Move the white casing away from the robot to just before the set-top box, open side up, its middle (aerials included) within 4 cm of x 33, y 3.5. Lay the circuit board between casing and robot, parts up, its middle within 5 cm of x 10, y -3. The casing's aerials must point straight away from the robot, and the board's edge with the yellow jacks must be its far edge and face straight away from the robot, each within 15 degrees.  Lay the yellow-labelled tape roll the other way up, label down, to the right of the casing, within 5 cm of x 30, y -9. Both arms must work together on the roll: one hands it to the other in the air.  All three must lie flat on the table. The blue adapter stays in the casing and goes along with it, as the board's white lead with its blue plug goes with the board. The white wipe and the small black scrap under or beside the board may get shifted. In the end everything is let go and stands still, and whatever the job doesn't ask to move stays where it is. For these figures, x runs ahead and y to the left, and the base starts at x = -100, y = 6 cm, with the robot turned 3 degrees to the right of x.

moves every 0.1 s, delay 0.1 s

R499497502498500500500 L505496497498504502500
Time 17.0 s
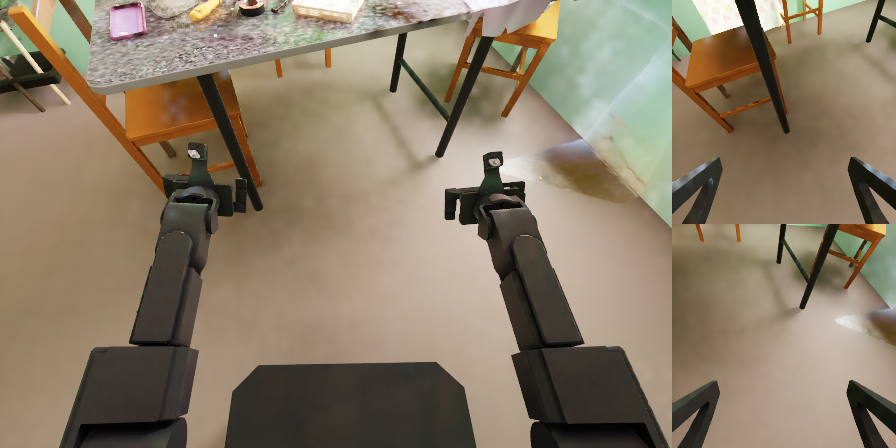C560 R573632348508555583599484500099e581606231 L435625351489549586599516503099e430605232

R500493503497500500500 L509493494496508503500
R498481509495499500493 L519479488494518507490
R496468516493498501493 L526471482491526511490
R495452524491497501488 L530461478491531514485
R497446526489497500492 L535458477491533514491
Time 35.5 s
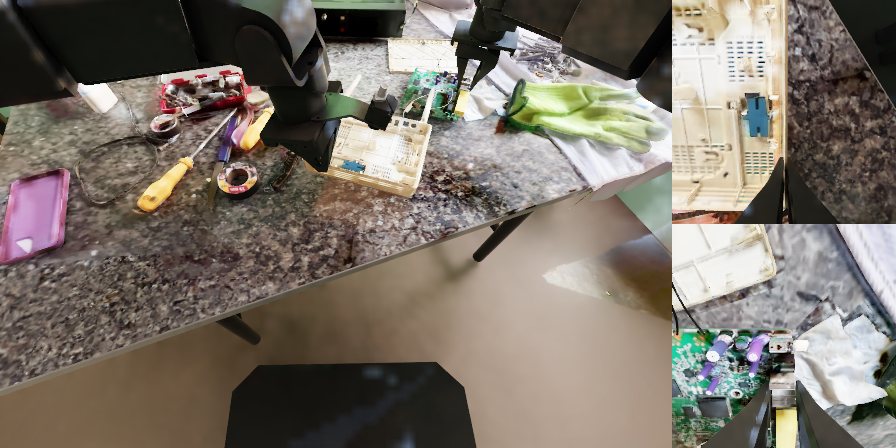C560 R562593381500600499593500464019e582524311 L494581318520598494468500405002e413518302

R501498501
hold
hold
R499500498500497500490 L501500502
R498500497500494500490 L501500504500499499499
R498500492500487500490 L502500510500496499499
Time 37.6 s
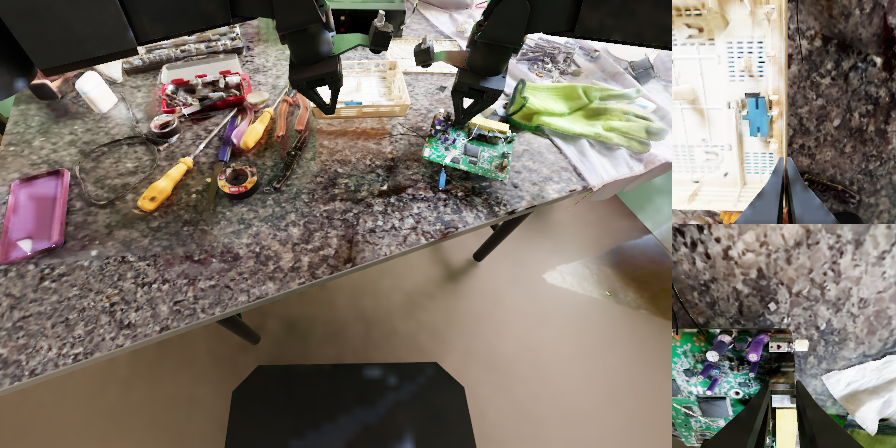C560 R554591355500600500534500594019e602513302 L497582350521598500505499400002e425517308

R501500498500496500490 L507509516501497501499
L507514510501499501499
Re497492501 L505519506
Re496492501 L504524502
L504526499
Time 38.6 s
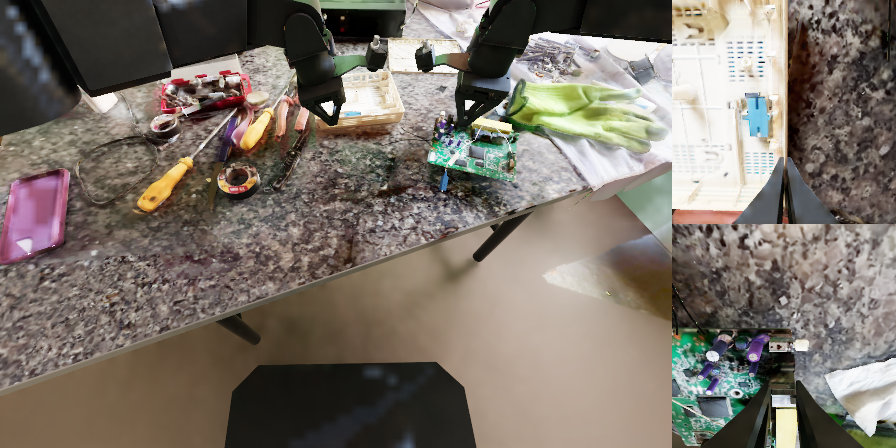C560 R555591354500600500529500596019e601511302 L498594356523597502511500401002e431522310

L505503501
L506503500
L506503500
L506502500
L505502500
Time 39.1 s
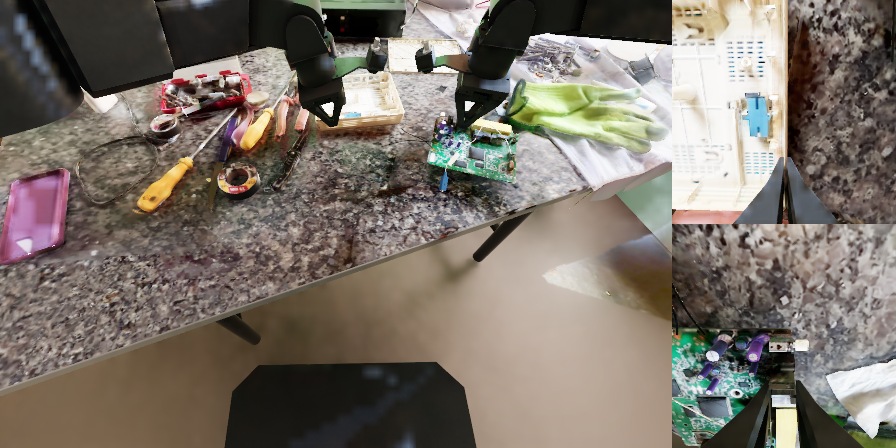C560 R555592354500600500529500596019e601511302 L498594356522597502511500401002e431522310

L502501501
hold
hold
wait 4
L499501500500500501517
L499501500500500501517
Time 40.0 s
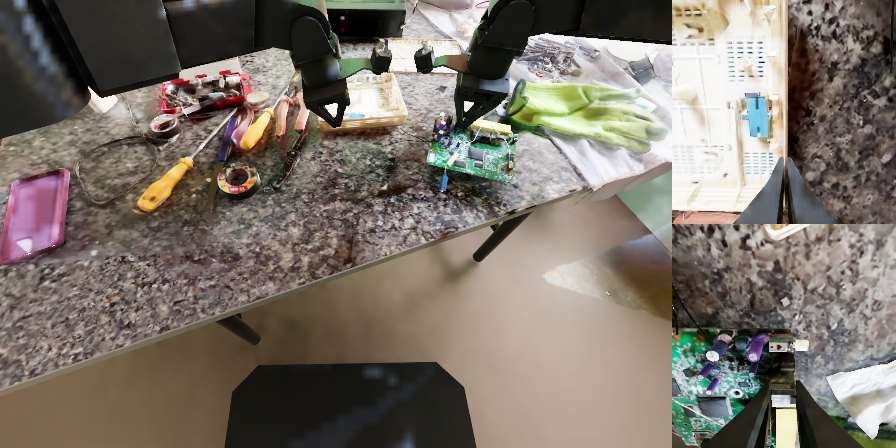C560 R555592354500600500529500596019e601511302 L499595356522598502510500401003e432523310

L500500500500500500514
hold
hold
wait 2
L501493500
L501488500
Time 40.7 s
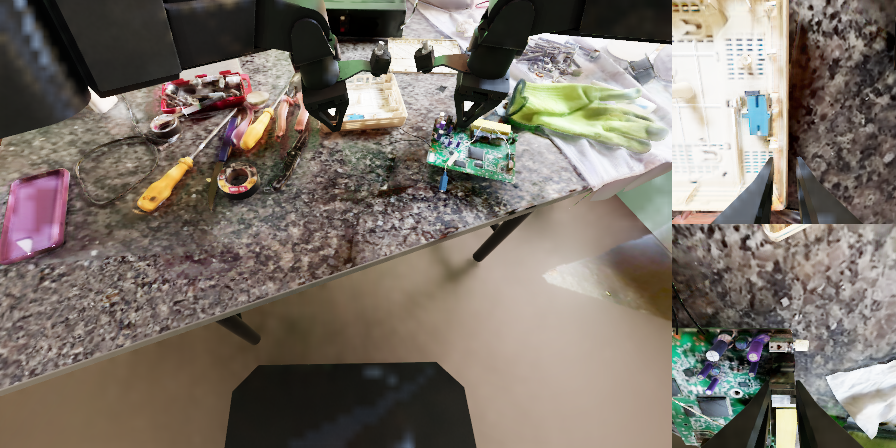C560 R555592354500600500529500596019e601511302 L499595356521598502510500401017e432522310

R497500495500497500490 L500472499
R494500491500494500490 L500457500
R486501480500487499490 L481462487502507501516
R480502473501482499490 L458477474502511504516
R469503472500482500490 L440494464501512507527
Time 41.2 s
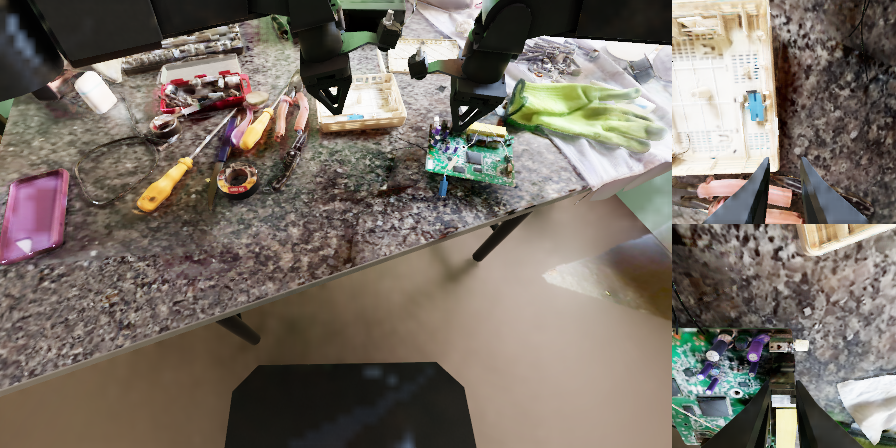C560 R551591350500600500518500598019e600510303 L497583352519598501503501400027e429515309

R463504477500484500490 L441500461501514507519
R457506486500487499490 L446500457501516507527
R455508490500490499490 L447499458501515508518
R464510494500494500490 L451499462500512507522
R473512495499496500490 L457500468500510505513
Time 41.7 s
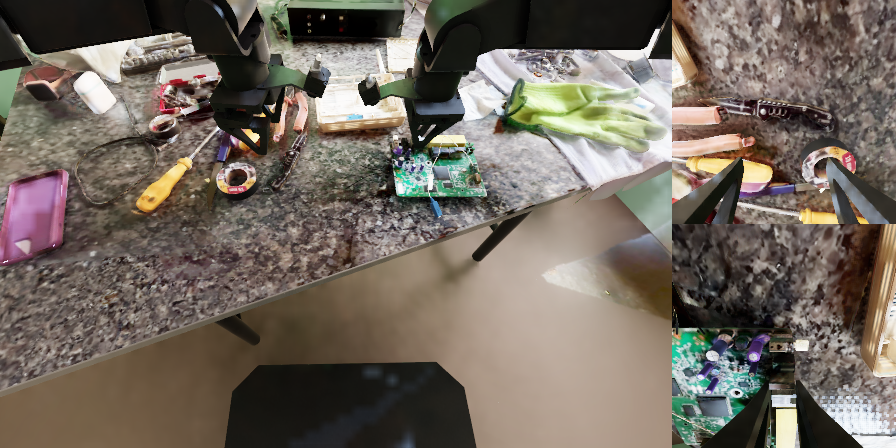C560 R532592342500600501497499600019e592510307 L471583335506600500479501402067e407512299

R487515496 L470500477500507504511
R492516498 L480499484500504502506
R499512499 L490498491
R502509499 L493498496e496492496
R502507499 L494498498e498492497
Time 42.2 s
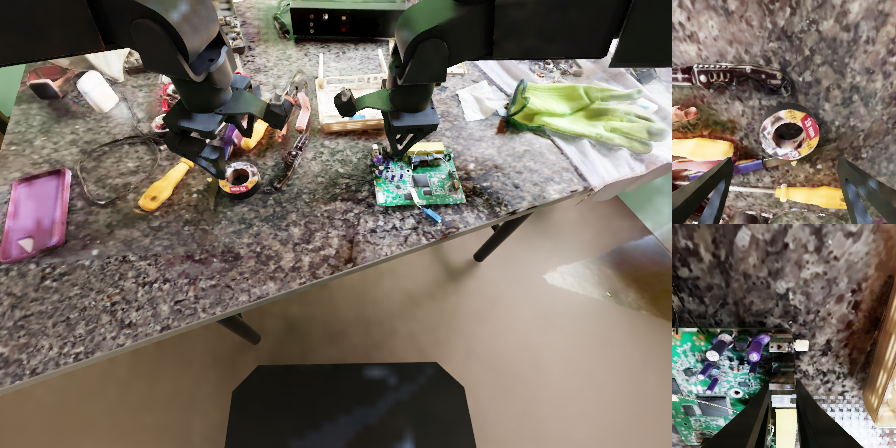C560 R525595341500600500494500600019e586513309 L462583327502600500469500405081e399510293

R502507500 L493498499
R502507499 L496500497
R502507499 L496501497
R501506499 L496501497
R501503500 L496500499
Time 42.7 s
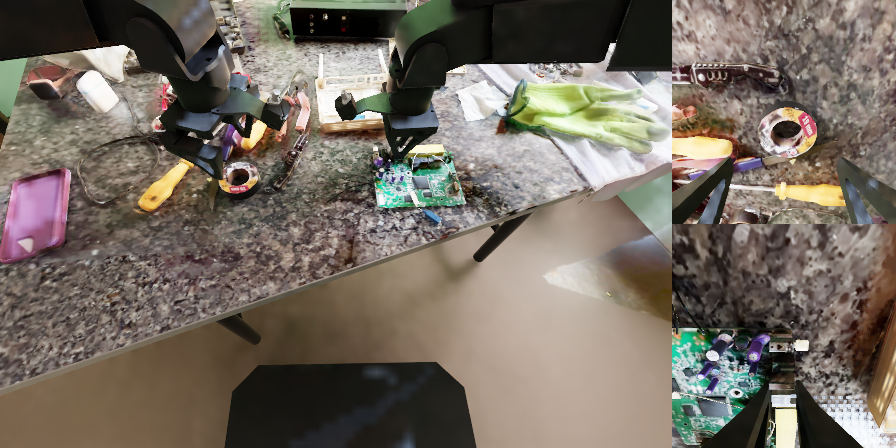C560 R526596340500600500494501600019e586513309 L461583326501600500469500405081e399509293

R501502500 L498500500
R500502499
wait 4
R501501499500500500520 L500505500
R501501499500500500520 L501509499
R501496499500500500518 L502520497
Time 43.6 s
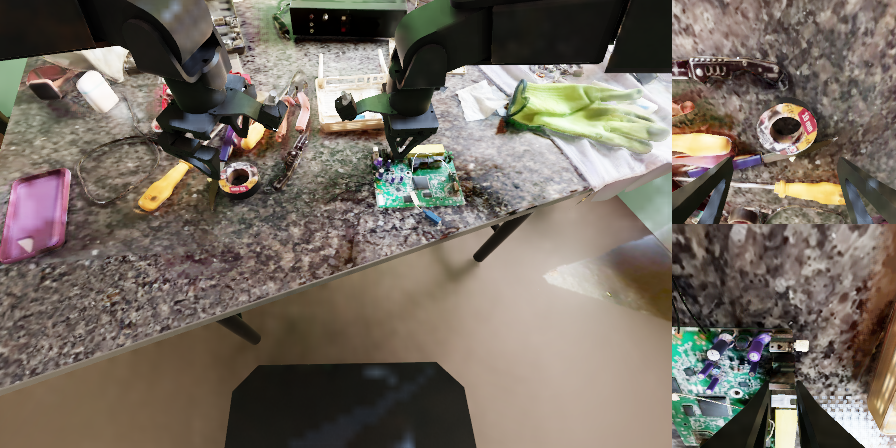C560 R526597340500600499494501600028e586513309 L460583327501600501469501405081e399509292

R501488502 L502531496499500501500
R502473504 L504533495
R503458505 L505527497
R507449511 L505519500
R512450513 L506515500
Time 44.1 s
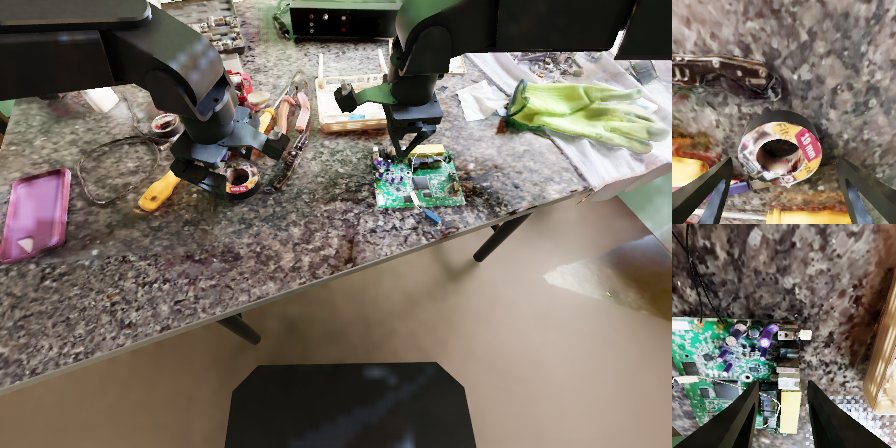C560 R526590340501600498494502600038e587510309 L458594325499600501469501405081e399515293

R511464510 L507508502
R507473509e501474494 L508504502
R504483505e499481496 L509503502
R506489506 L509502502
R503495502 L509502502
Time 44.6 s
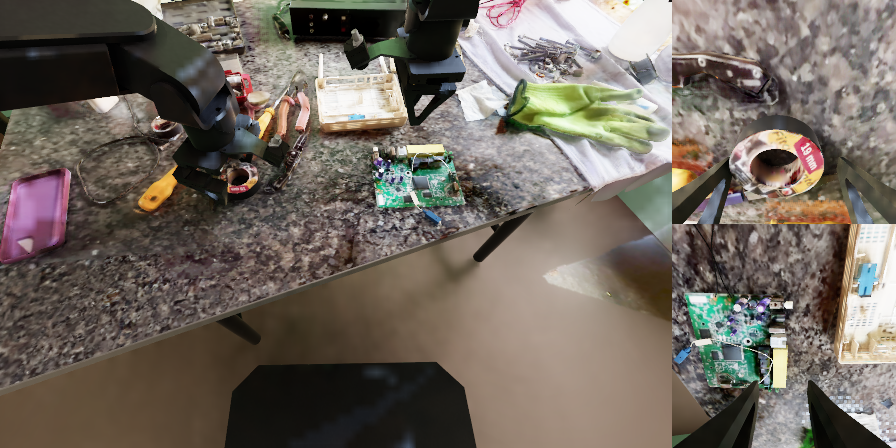C560 R528578343500600499494501600038e589501306 L458596325499600501469500405081e399517293

R503496502 L508502501
R502496502 L507502500
R503495502 L503501501
R502495502
R501495502
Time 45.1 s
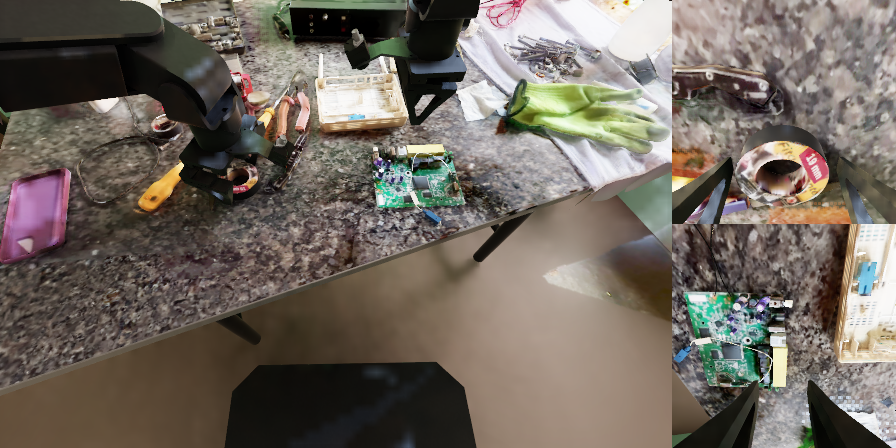C560 R528578343500600499494501600038e589501306 L460597326499600500469500405081e400518294

R501497501
hold
hold
hold
L500501500500500500460
L500501500500500500460
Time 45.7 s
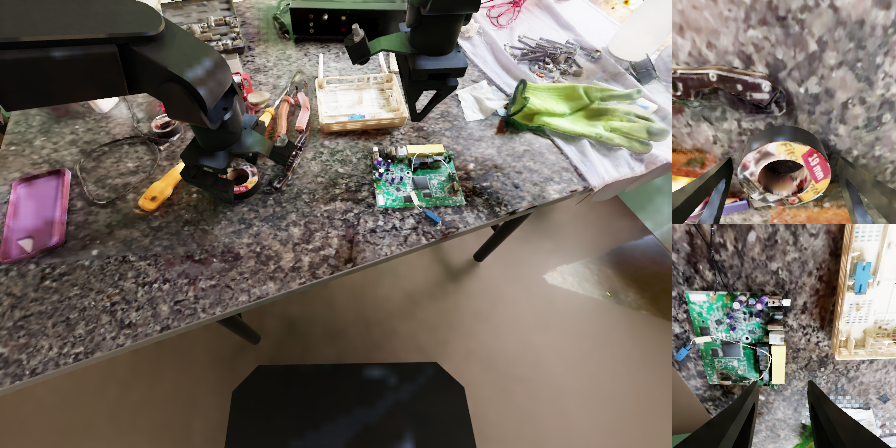C560 R529577343500600500494500600038e589500306 L460597326499600501469500405075e400518294

L500500499500500500460
L500500499500500500460
L500500500500500500460
L500501499500500500460
R500499500499501503500 L500494500
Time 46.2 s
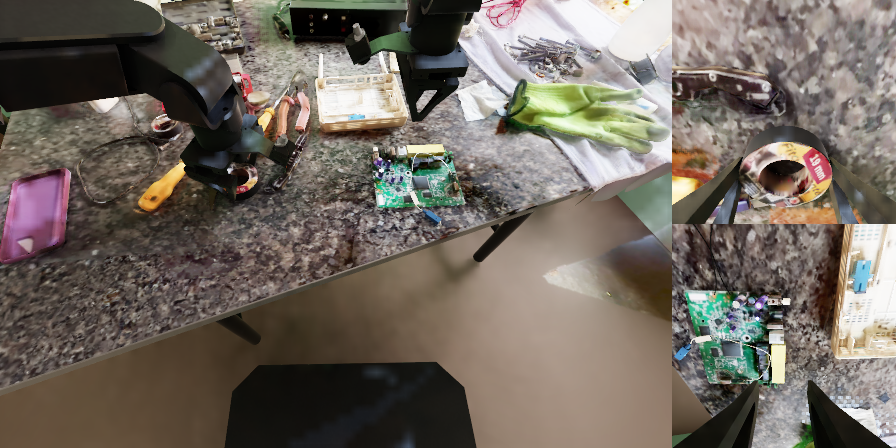C560 R529576343500600500494500600038e590500306 L460597326499600501469500405063e400517294

R499498500498502507500 L500488499
R499495501495506515510 L502470501501501497490
R497492501492508522510 L504454504503502495490
R498493502491511527515 L516453511509506483490
R498496501489512530510 L526462514512509472490
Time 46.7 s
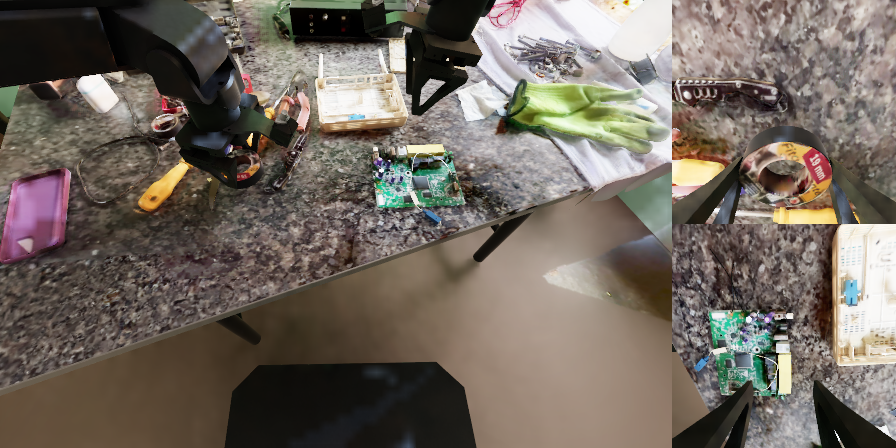C560 R527572343476597492500508600049e596502303 L465586327508600502466504406063e399515293

R499495500488511531515 L527473511510508468490
R499493502489512530511 L528481509510509468490
R498493502489512530516 L530480510510509467490e486547484
R498494501489511531510 L530478509509509467490e492548486
R499495501489512530515e518541487 L531478510510510466490
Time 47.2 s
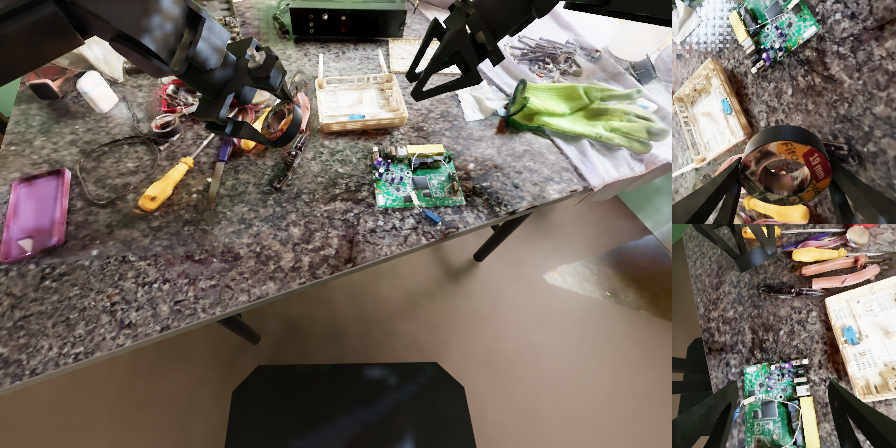C560 R525565342426566485508531595072e609514298 L482573334562577514463544418063e393528286

R500495501488512530510e516542487 L533478511510510467490
R499493500488511531515 L538478510510510467490
R498494501489511530510 L538480511510511468490
R492496500490509526512 L532484511508510470490
R487499498491507521507 L527487514507508473490
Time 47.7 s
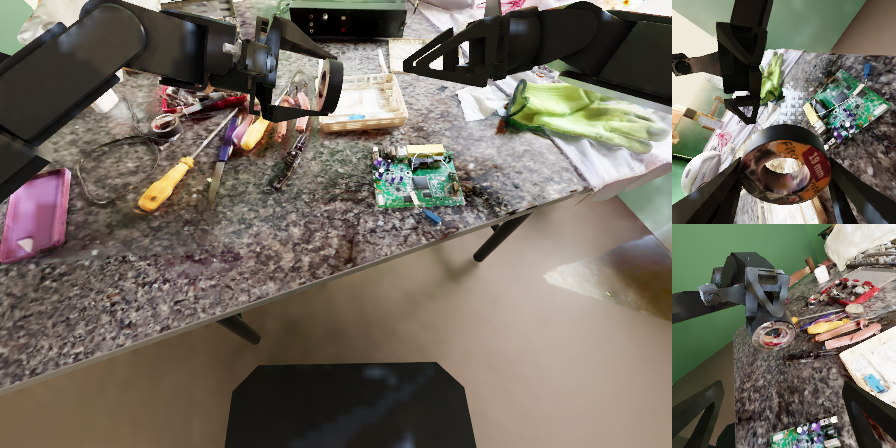C560 R523559343401515494503553585094e615530292 L500561338597525506484576437063e396546285

R483500497495503511500 L518493512505504482490
R479501495498499504500 L512497510503502489490
R481499494500497502500e493512503 L503498505502501495490
R486499494501497502500e494511502 L500500505
R491502495 L498500503
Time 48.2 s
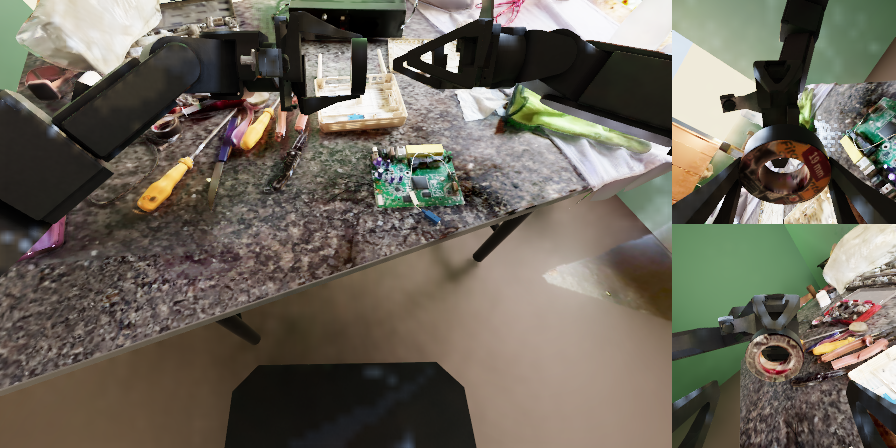C560 R520557344400501500501558582099e614536292 L507558341600500499499582443063e404554288

R492505495 L498500502
R492505495 L498500502
R492505495 L498500502
R493503496 L498500502
R495501498 L499500501
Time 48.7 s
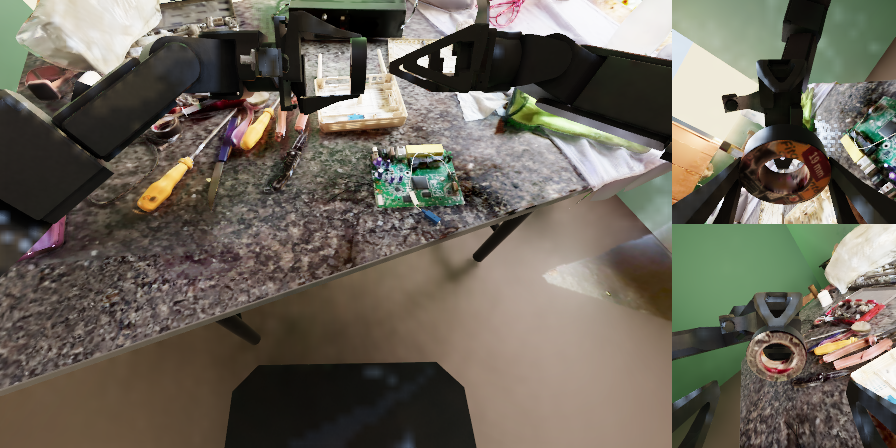C560 R518558343400501499500558582099e614538292 L507558342600500500500582443063e404554288

hold
hold
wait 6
R497500499
R492500499
R482500496
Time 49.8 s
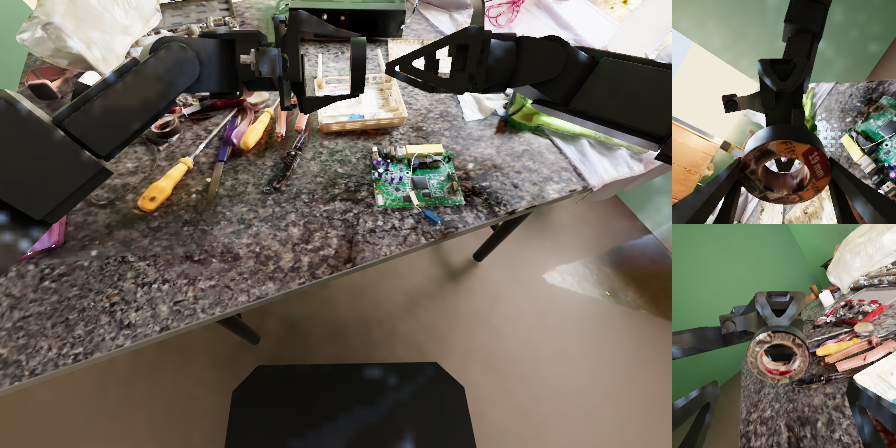C560 R517559343400501499500557582099e613538292 L507558342600500500500582443063e404554288

R474499493
R473498492
R475498494
R482499497
R487499498
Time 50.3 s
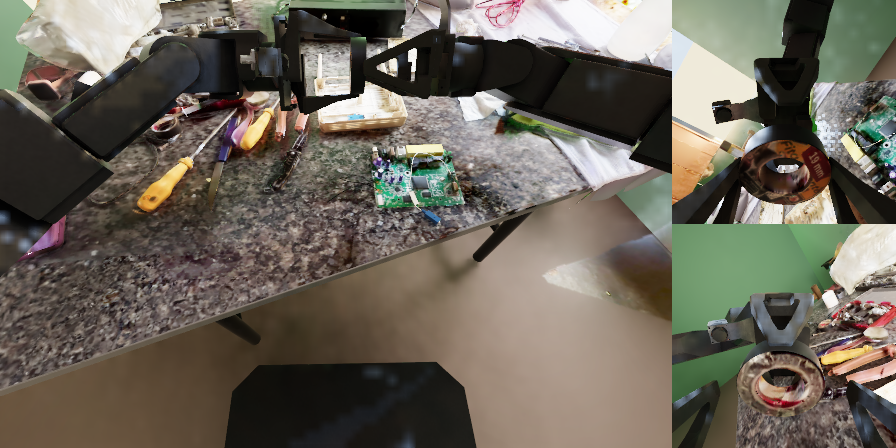C560 R506559342400500499499557582099e609540295 L507558342600500500500582443063e404554288

R494499499
R498499500
R500499500500500500460
R500499500500500500460
R500499500500500500460
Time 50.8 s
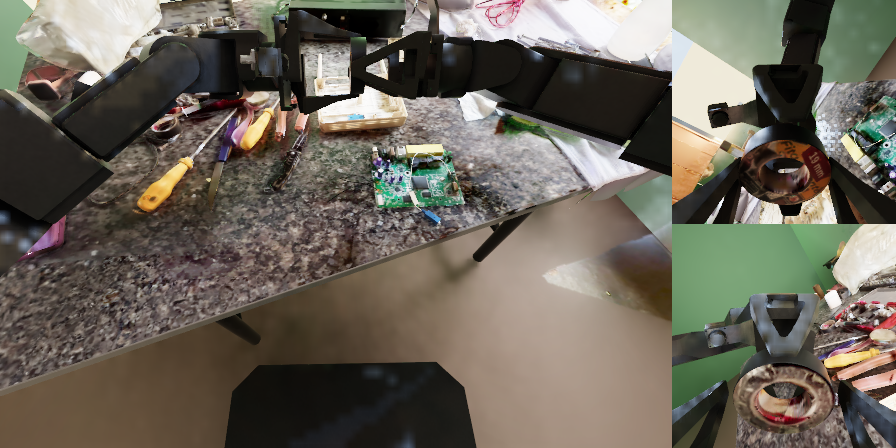C560 R504559341400500498499558582075e607540296 L507558342600500500500582443063e404554288

R500499500500500500460
R500499499500500500460
R500499499500500500460
R500499499500500500460
hold
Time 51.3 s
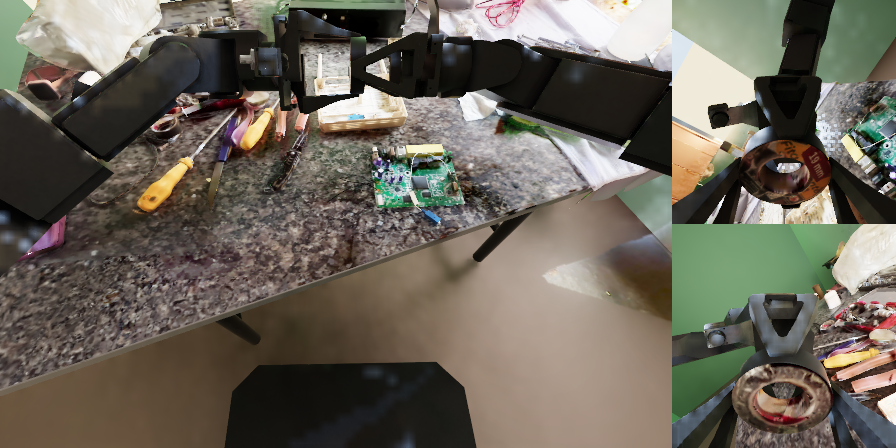C560 R504559341400500499499558582064e607540296 L507558342600500500500582443063e404554288

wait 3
L500501500499500500523
L500500500500500500523
L500500500500500500521
R502502503 L500501500499500500505
R502502504
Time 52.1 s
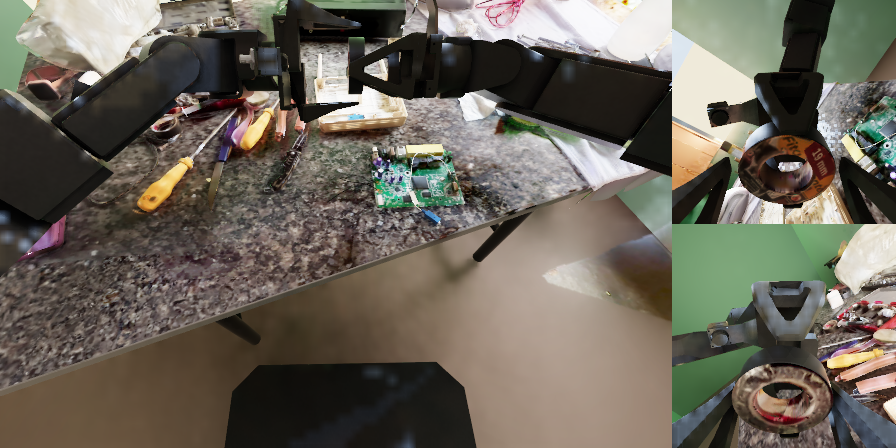C560 R503558340400500498498558582064e607540296 L507558342600500500500582443085e404554288

R502502504
R502502503
R508501503 L493500500
R513501502 L486500500
R524507511501500489490 L466501501
R534513520503499479490 L449501502
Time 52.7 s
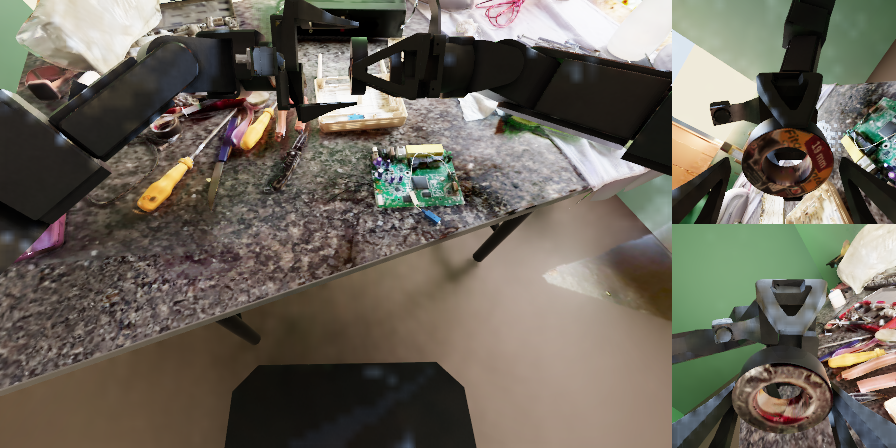C560 R505559340400503496498557582064e607539296 L505557341600499498500582443085e402553287

R536512531506499471490 L440502504501497502500
R532512535506498467490 L442502504
R528514535506497466490 L458503504
R524516534507496466490e479476516 L471504505499497501500
R519517532507495466490e472480518 L486502503
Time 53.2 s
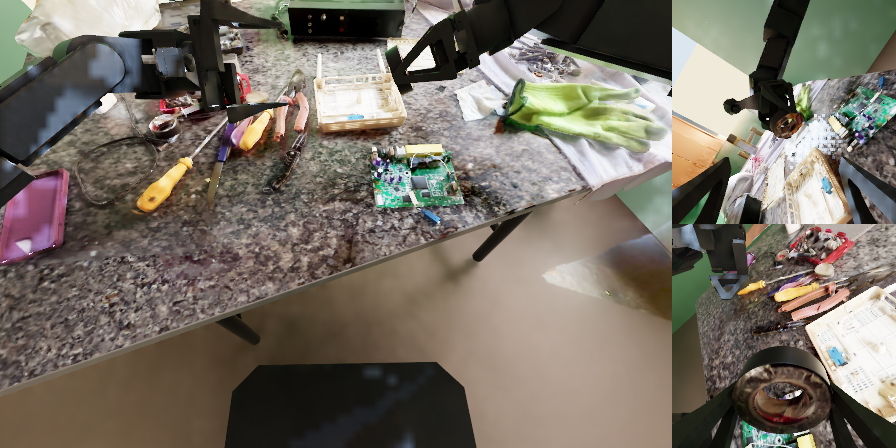C560 R522569352418556492521544587064e606524299 L482557341600499499500582443085e391548279

R519514532506496468490 L492502502
R522512535507496466490 L494502502
R523513534507496465490 L494502502
R523516533506496465490 L494502502
R523515532506496466490 L494502502
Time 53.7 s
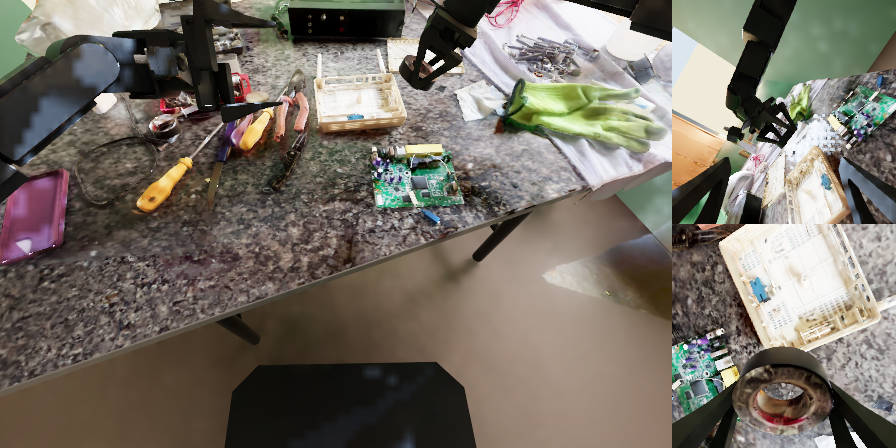C560 R534579366467594494531517594064e590515308 L481557341600499499500582443085e390547278

R517520526505498475490 L495503502
R512525519504499483490 L497503501
R508530509501500491490 L499502500
R503536501499501497490
R501532498
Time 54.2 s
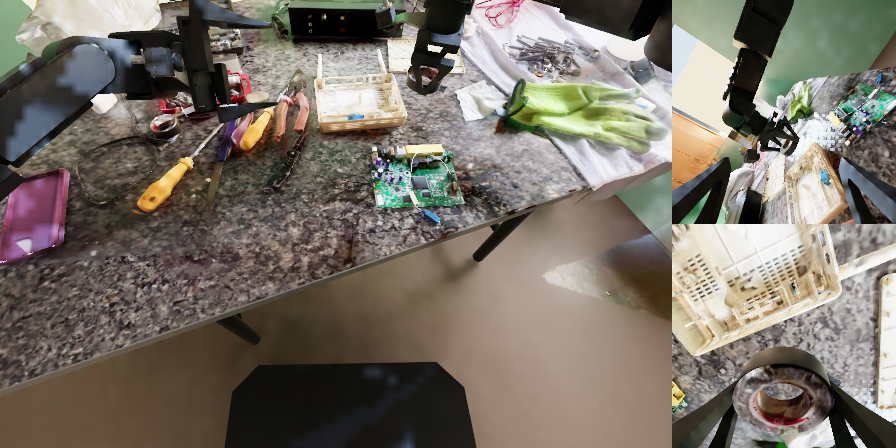C560 R541589376499600501530500595064e573515313 L480557342600499500501582443085e390547277

R500522498
R498510500
R498505499
R498505498
R498505498
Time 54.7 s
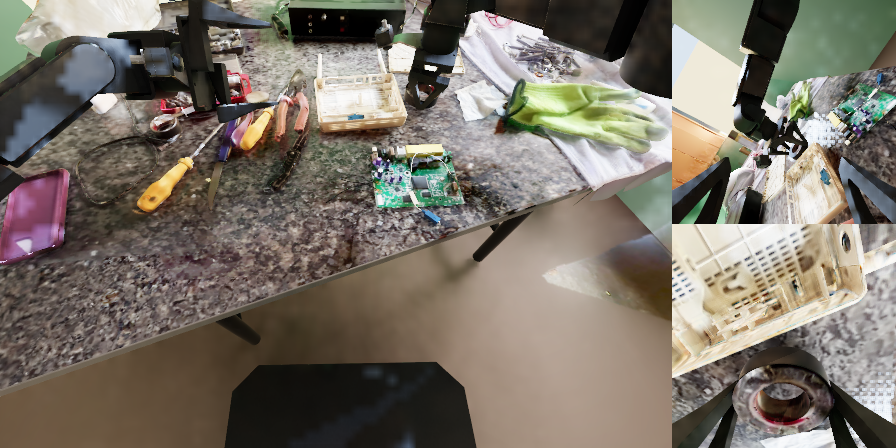C560 R542595376499600500531500595064e571519313 L480557342600499500501582443085e390547277

R498505498
R498505498
R498504498
R498503499
hold
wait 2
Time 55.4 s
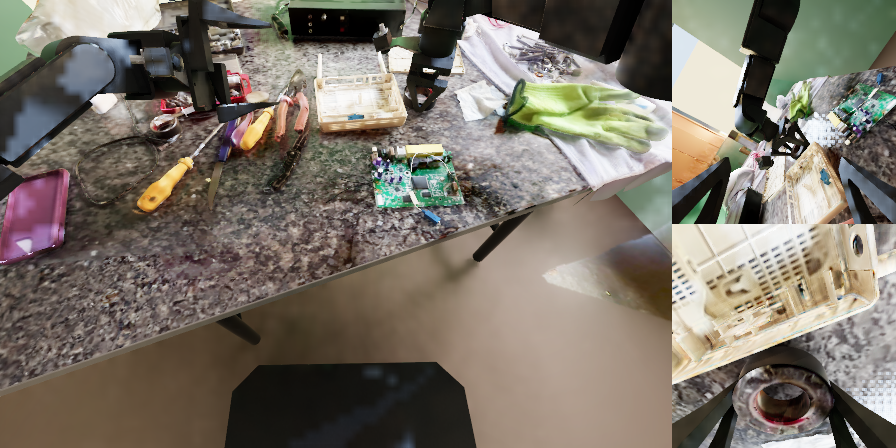C560 R541596376500600500530500595064e570519313 L480557342600499500501582443085e390547277

hold
hold
R501500500500500500520
R501500500500500500520
R501500500500500500518
hold
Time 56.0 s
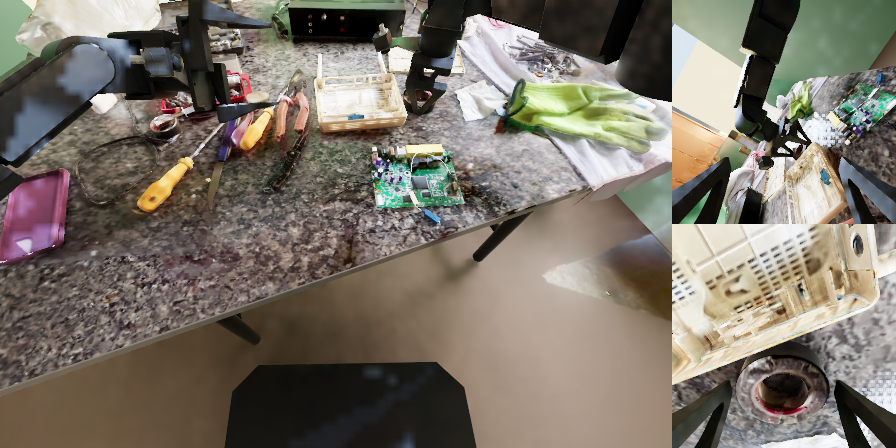C560 R541597376500600500530500595081e570519313 L480557342600499500501582443085e390547277

hold
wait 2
R500495500
R501489500
R501474500
R500459500
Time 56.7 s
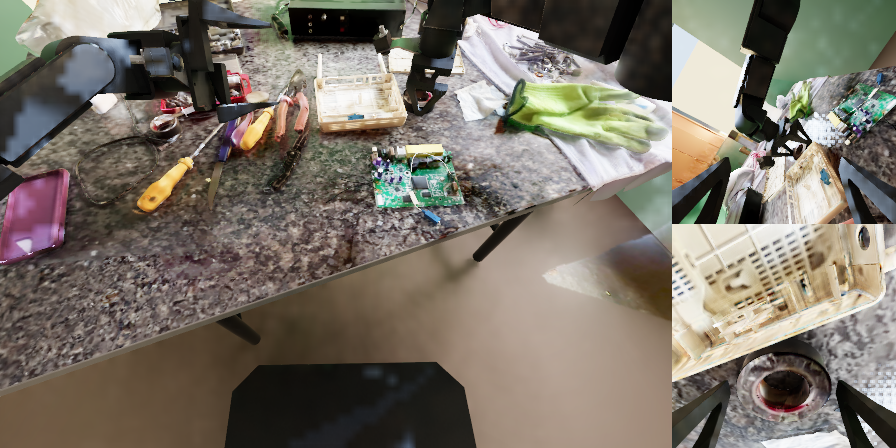C560 R541596375502600499530501596083e572518313 L480557342600499500501582443085e390547277

R516446496
R528443489502501502500
R532453483
R526462483501499503500
R513473487501498503500e521473487
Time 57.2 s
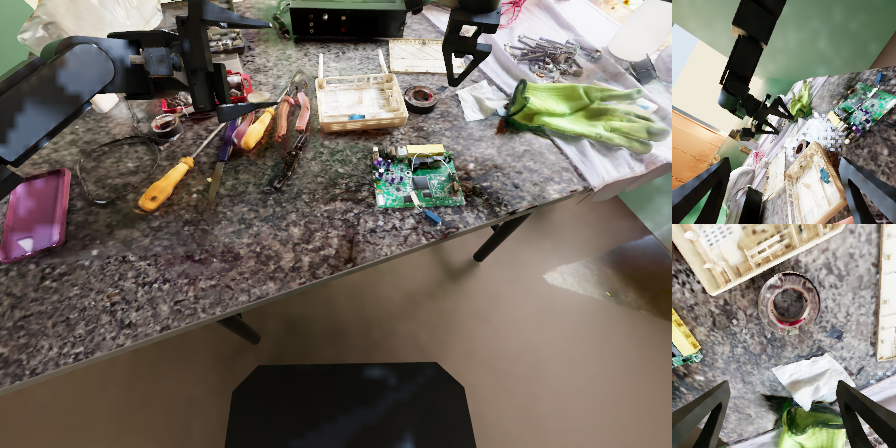C560 R552577370503600498531501595083e586507309 L480557342600500501501582443085e390547277

R507479492502499502500e510474491
R507486497
R502493497
R502496498
R502495499
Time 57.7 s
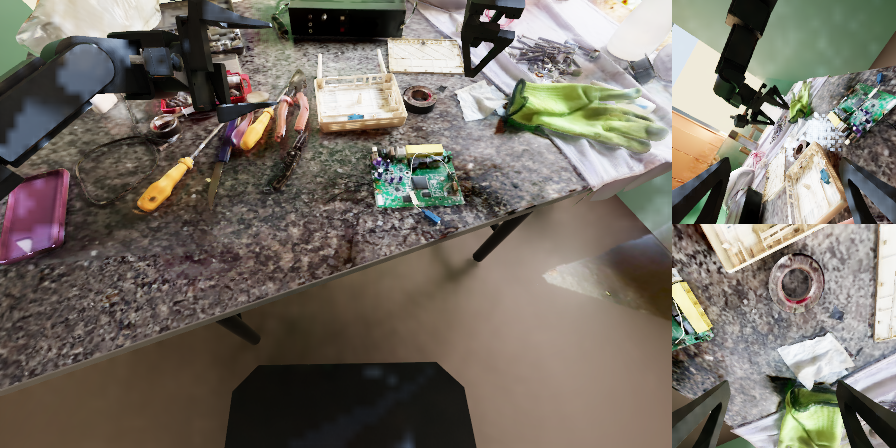C560 R554572367502600500529500596083e590500306 L480557342600500501501582443085e390547277

R503495499
R503495499
R503495500
R501496501
R500497501
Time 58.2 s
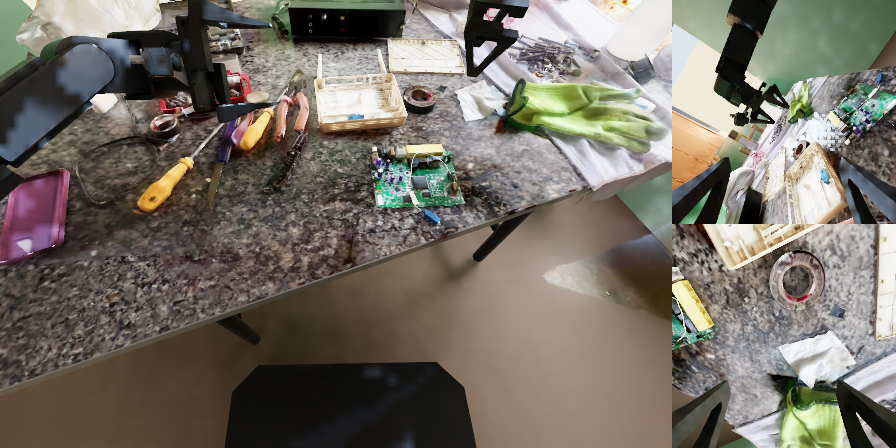C560 R555571367501600500530500595083e591500305 L480557342600500501501582443085e390547277

hold
hold
hold
hold
hold
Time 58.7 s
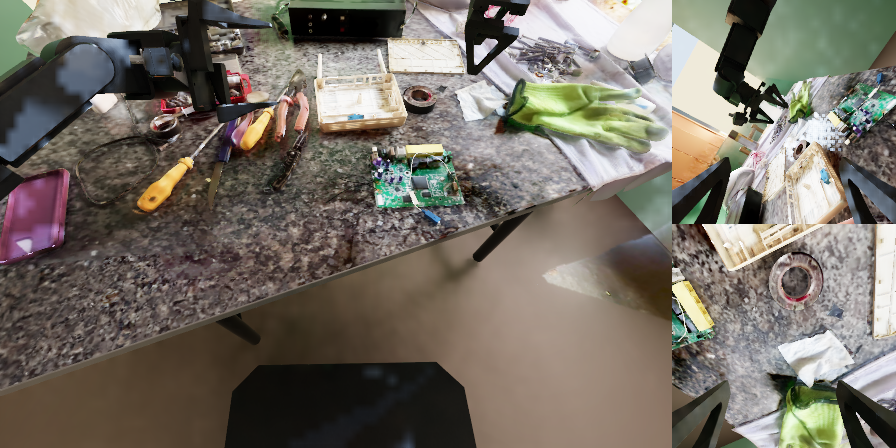C560 R555571367501600500530500595083e591500305 L480557342600500501501582443085e390547277

hold
hold
hold
hold
hold
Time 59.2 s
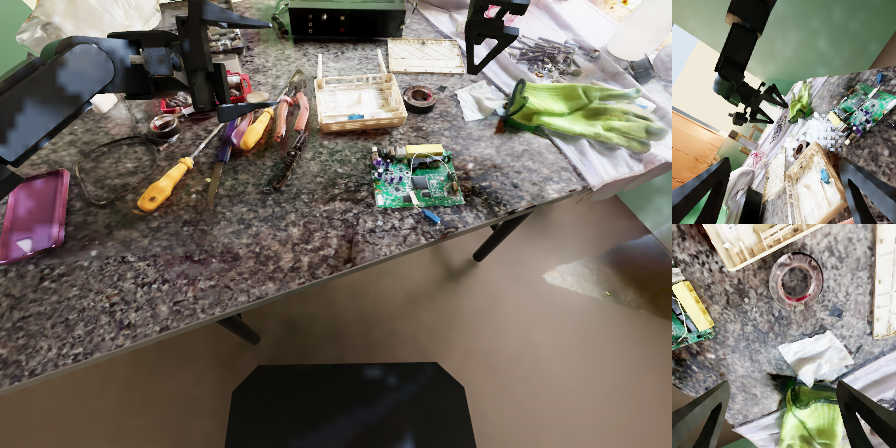C560 R555571367501600500530500595083e591500305 L480557342600500501501582443085e390547277

hold
hold
hold
hold
hold
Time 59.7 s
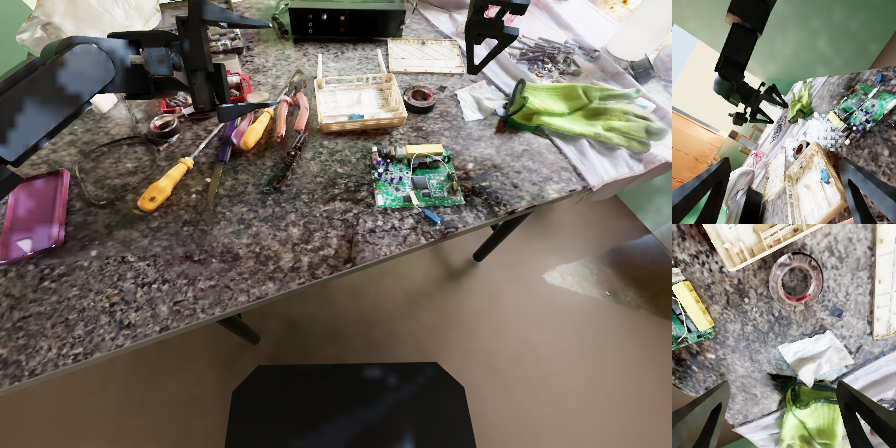C560 R555571367501600500530500595083e591500305 L480557342600500501501582443085e390547277

done
